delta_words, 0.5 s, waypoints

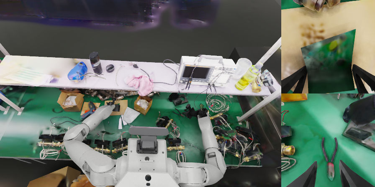R 469 1396 697, -56 67 49, 65 -1 76, 40. L -230 1467 758, 7 93 36, 100 -4 -7, 80. Camera 1502, 2 84 54, 100 -3 0

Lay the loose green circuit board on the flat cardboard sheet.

R right 0 tipnear 1 open 1 L left 1 down 13 away 7 tipaway 0 close 41
